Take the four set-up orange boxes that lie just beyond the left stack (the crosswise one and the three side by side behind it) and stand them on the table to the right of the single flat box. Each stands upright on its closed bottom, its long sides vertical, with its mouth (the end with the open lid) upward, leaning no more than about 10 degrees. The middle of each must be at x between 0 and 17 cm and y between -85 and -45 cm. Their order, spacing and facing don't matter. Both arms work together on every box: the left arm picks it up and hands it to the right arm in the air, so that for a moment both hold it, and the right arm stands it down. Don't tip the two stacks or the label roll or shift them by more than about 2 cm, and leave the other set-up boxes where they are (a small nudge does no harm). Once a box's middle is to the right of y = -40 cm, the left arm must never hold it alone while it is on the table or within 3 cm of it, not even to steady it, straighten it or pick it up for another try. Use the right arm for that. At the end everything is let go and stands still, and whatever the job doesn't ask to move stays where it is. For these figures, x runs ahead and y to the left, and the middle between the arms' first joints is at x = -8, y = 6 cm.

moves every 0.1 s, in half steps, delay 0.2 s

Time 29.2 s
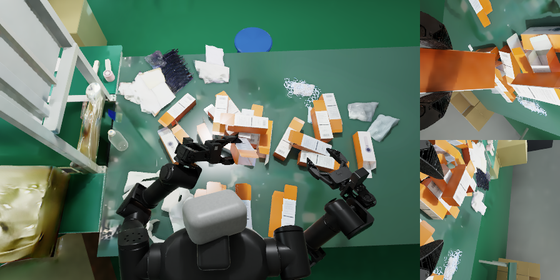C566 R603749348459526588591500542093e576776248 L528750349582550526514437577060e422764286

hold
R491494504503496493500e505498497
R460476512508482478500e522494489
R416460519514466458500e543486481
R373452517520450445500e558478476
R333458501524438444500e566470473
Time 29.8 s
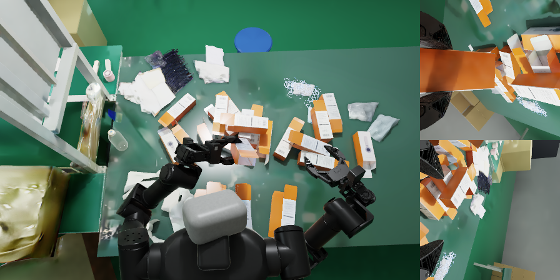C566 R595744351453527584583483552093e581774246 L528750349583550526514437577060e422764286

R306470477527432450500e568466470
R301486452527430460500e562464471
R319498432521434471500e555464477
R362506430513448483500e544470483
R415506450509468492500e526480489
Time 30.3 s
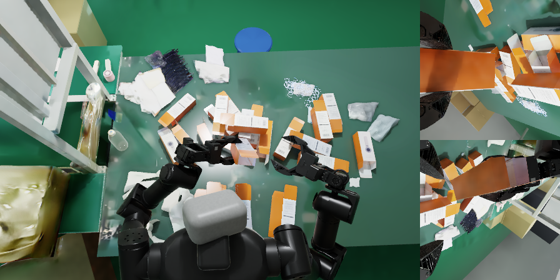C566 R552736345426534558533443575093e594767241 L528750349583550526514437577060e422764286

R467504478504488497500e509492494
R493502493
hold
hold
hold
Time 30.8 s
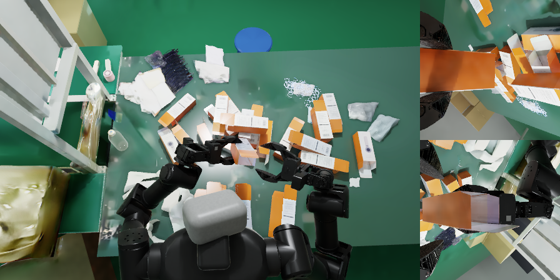C566 R537736337418535545515437576093e600763239 L528750349583550526514437577060e422764286

R491506506
R482512512
R476512513
R478510513
R478510514 Le489494504
R476510515 Le489492504
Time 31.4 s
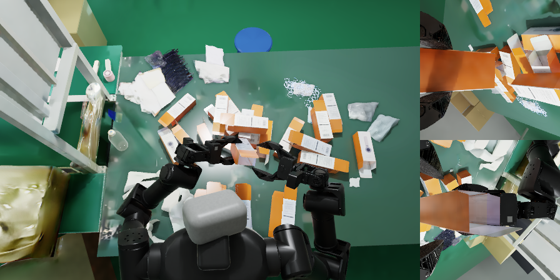C566 R533738339418535545515437576093e600763240 L528750349583550526514437577060e422764286

R476510513
R478510511
R487506507
R489504506
R488504511
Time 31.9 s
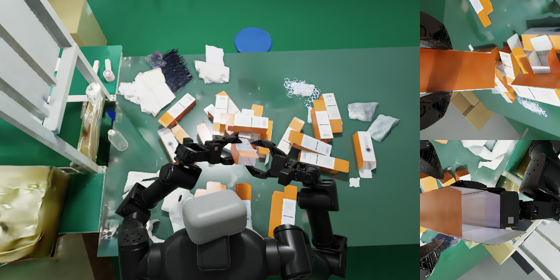C566 R528741342418535545514437576093e600764242 L528750349583550526514438577060e421763287

R485506509
R491504506500500500460
R496502503500500500460
R501500504500500500460
R500500502500500500460
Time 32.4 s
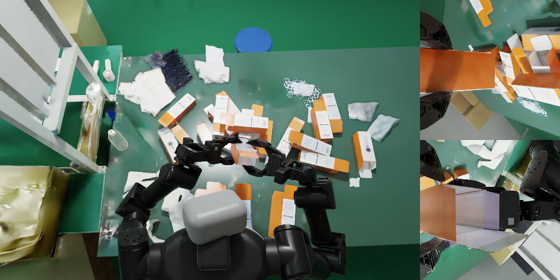C566 R526742343418535545514437576068e600764244 L528750349583550526514438577060e421763287

R500500502500500500460
R500500502500500500460
R500500502500500500460
hold
hold
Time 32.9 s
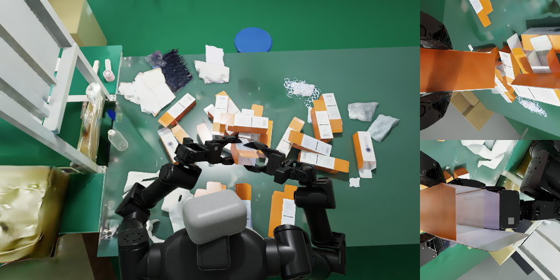C566 R526742343418535545514437576061e600764244 L528750349583550526514438577060e421763287

L502498498502502500533
L502498498502502500533
L500500500500500500529
L498502502498498500514
hold
hold
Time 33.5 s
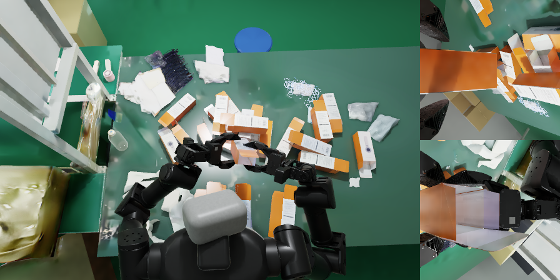C566 R526742344418535545515437576061e600764244 L528750349583550526514438577093e421763287

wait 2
R508492498 L492492500
R516486497 L484482501
R522482498 L478476504
R522482500 L477478507
R522482500 L476480505
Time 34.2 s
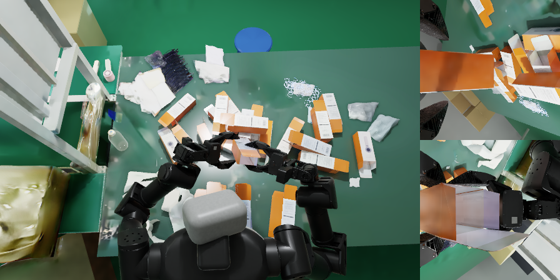C566 R528740343418535544514437576061e601763244 L526747349583550525514438577093e420762287

R520486500 L478482504
R513492502 L487490505
R504498501 L495498503
hold
hold
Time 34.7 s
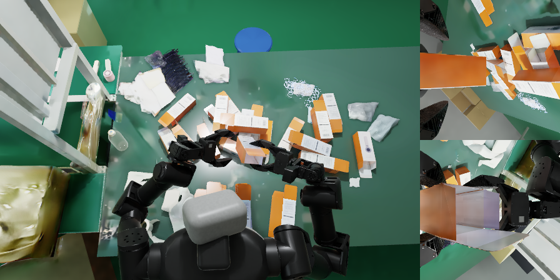C566 R531737343418535545514437576061e601763245 L523744349583550526514437577093e419761288

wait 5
R505502505498502502490e502498500
R520502518496508509490e503498493
R544504538491518516490e503496483
R570510553486530523490e503494475
R599518566485540529490e505492464
R631528572482548532490e506490458
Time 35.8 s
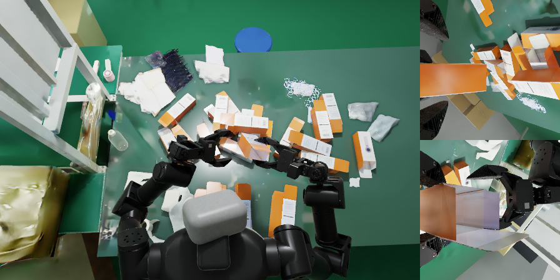C566 R537737348419530551527442577061e602762243 L523744350583550526514437577092e418761288

R665544573478556535490e506486456
R699558567479566537490e506484450
R734578547474574536490e506480446
R761594520474578534490e508476445
R780602485473582530490e507472444
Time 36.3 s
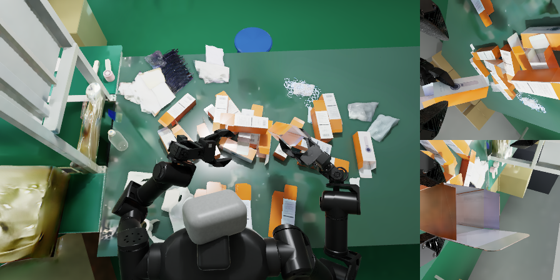C566 R585748368451519585582475552061e604758230 L523744350583550526514437577092e418761288

R791614444471584526490e505468444
R788612402474586522490e506466446
R775608364473584520490e504464446
R752600332473580518490e505462452
R726582312474576513490e504462456
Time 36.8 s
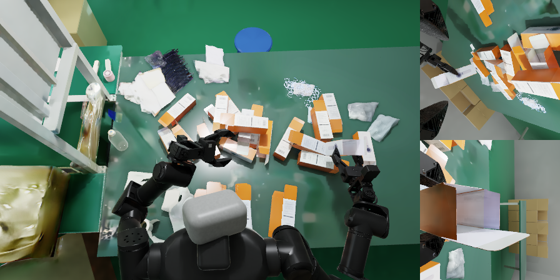C566 R651772355511533594599501488060e605751219 L523744350583550526514437577092e418761288

R690568305476570511490e502464461
R656552310477562509490e504466467
R620536325481552506490e502470471
R589522354485542505490e502474477
R560514390489530504490e501482484
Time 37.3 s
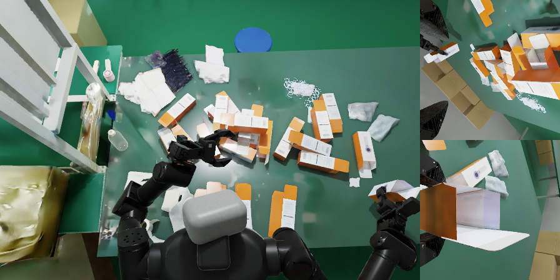C566 R704790304559555558569502428060e606742208 L523744350583550526514437577092e418761288

R534508434492518502490e500488492
R513502473498506500490e499494496
R503502493
R503500495
R503500495
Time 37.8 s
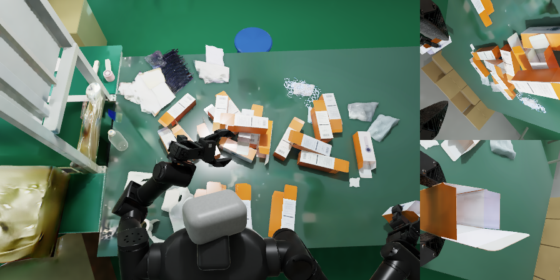C566 R712792290565560546558499419060e606739206 L523744350583550526514437577092e418761288

R504500497
R502500498
hold
hold
hold
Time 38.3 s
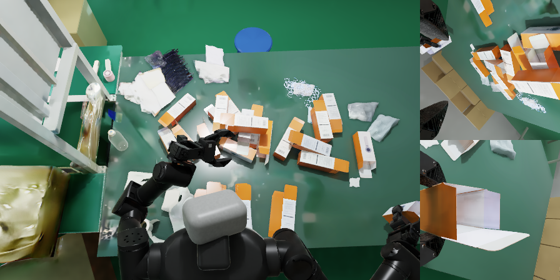C566 R712792289566560546558499419060e606739206 L523744350583550526514438577092e419761289

L504504499500502502500e500498502
L518516496501506506500e504494509
L535534491502512512500e510488520
L551552488502516520500e516480531
L560570484503520526500e524474540
L561586478504524532500e527468544
L551606480506524540500e528462547
L538622484511524547500e528454549
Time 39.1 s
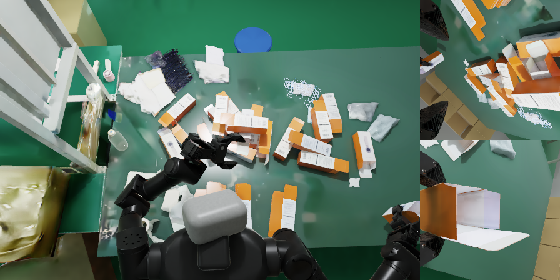C566 R712792289566560546558499419060e606739206 L533757347576562517533440573092e422756295

L515634493512524551500e528450547
L489640504515524556500e527446546
L460638524518520560500e527444544
L434628540520518559500e526442540
L410612559522516559500e521442535
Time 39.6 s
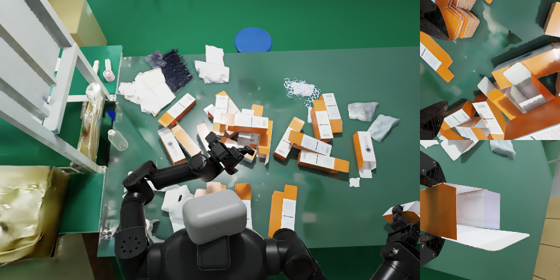C566 R712792289566560546558499419060e606739206 L535793347541590512573459555092e429743307

L392590574521512557500e520444531
L386566582523508553500e519448525
L390542581522506549500e516454519
L402524570518504541500e513462516
L426508558514504528500e508470511
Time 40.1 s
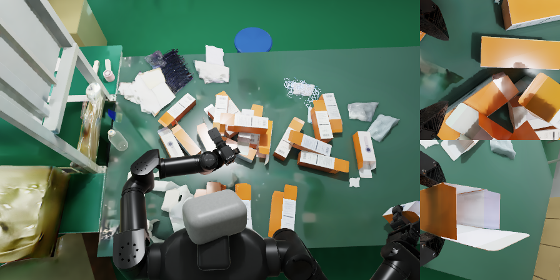C566 R712792289566560546558499419060e606739206 L509814364497596528590490543092e433731314

L454502536507502517500e505482507
L483498518504500507500e505492503
L499498504
hold
hold
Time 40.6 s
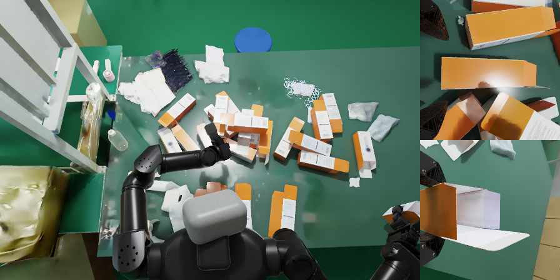C566 R712792289566560546558499419060e606739206 L498815372485593533591500542092e435727316

hold
R504512499 L500508502502502502482
R506524501 L500518502502502502482
R505530503 L502526500500500500485
R504520507 L501524496498500500493
R503520505 L501524496
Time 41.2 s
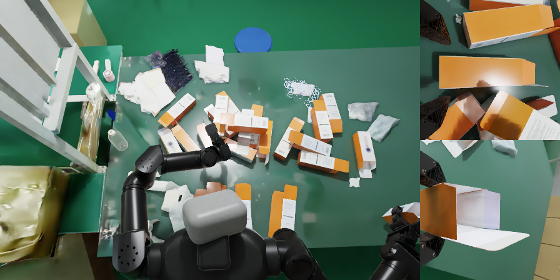C566 R713796289566560546558499418060e606740206 L498817373485592535591500541075e436727316

R505524505 L504526497
R505530505 L503528495
R504522507 L501522496
R504522507 L501524496
R505524507 L501526496
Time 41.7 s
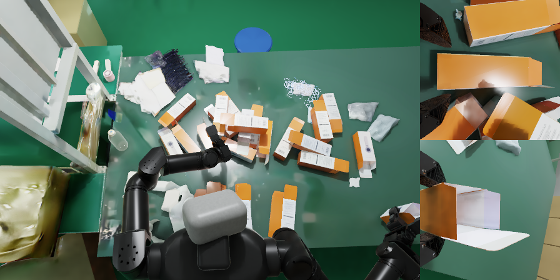C566 R715802289566560546558499418060e606742209 L499822373484593534591500541074e438730315

R505528505 L503530495
R503520505 L503524495
R501518506 L501524496
R501518506 L501530496
R499512504500500500533 L499522494500500500460
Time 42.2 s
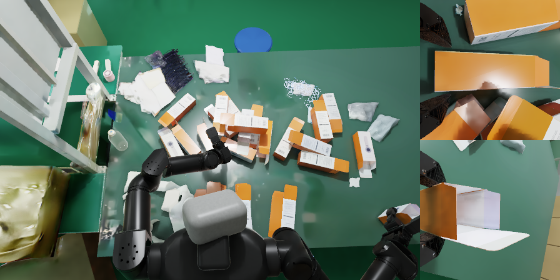C566 R716808289566559546558499418060e607744211 L499827373484593534591500541074e440732314

R499504506500500500533 L501510494500500500460
R501498506500500500529 L502504498500500500460
R501498504500500500513 L500504498498500500460
L501504496498500500460
L501504496500500498460
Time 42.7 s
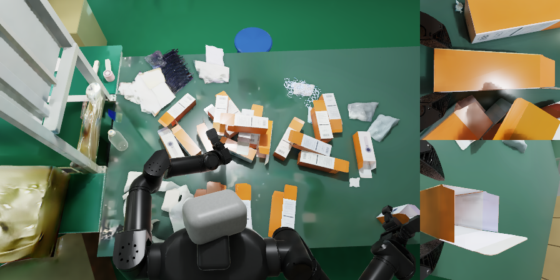C566 R716810290566560546558498418092e607744212 L499830373484592535591500541060e441733314

L501504496
L500504498
R498498500 L499492494
R498496498 L498480488
R497496496 L498472488
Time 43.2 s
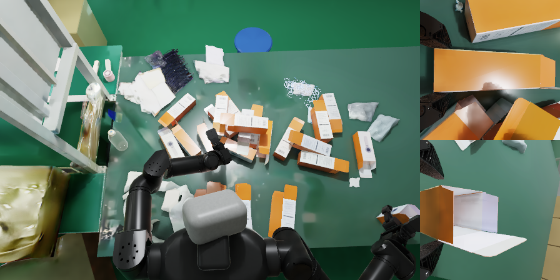C566 R716810290566560546558498418092e607744212 L499830373485593535591500541060e440733314

R496500493 L498468500
R494498491 L496468503
R492494491 L494466501
R492492489 L494464499
R492494491 L496468501
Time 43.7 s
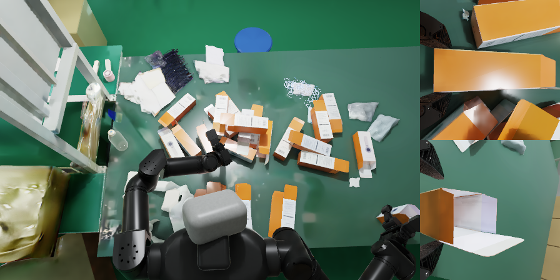C566 R714808290566559546558499418092e606744210 L498824369485593533591500541060e436731314

R492494489 L494468501
R489492488 L490466502
R489490486 L489464504
R492490489 L491468504
R490490490 L489470504504502499490e483470507
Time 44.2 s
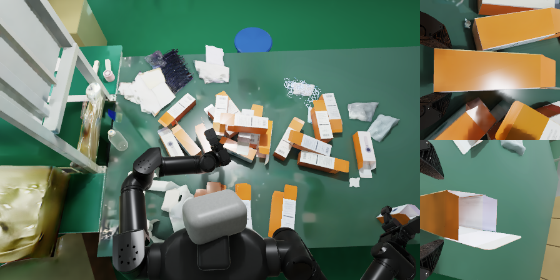C566 R712806288566560546558499418092e605744208 L497818367485593533591500541060e433728315

R487488488 L484470503506502499490e477464507
R487488484 L481468506508504498490
R489490486 L484474503506504499490
R487488486 L483474505507504496490
R485486487 L480472504511506496490
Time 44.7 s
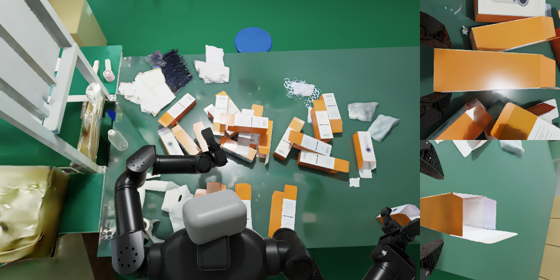C566 R709803286566559546558499418092e602743204 L494812366487592536592498539060e427723316

R485484485 L476472505511508496490e458468496
R487488486 L480476502509508496490e467468498
R487486486 L476474505511508496490
R485484485 L476476505513508493490
R482482483 L474474503513508493490
